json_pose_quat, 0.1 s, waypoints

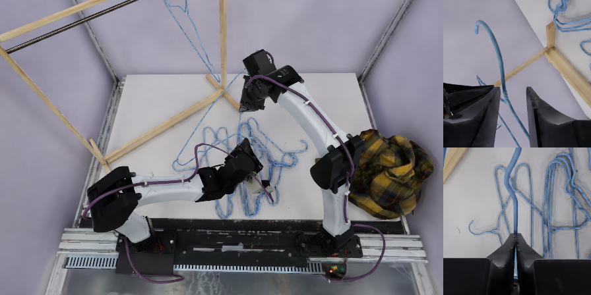R 401 -15 239, 48 31 -82, -3 -93 -37, 3. L 284 -21 189, 79 -43 -44, -15 56 -81, 30. Camera -160 16 962, 49 4 -87, 3 -100 -3
{"right": {"position": [0.401, -0.015, 0.239], "rotation": [0.177, -0.953, 0.060, -0.239], "gripper": 0.003}, "left": {"position": [0.284, -0.021, 0.189], "rotation": [0.360, -0.265, 0.807, -0.385], "gripper": 0.030}}

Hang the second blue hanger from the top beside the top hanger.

{"right": {"position": [0.401, -0.015, 0.241], "rotation": [0.176, -0.954, 0.055, -0.237], "gripper": 0.000}, "left": {"position": [0.296, -0.026, 0.193], "rotation": [0.366, -0.261, 0.801, -0.396], "gripper": 0.031}}
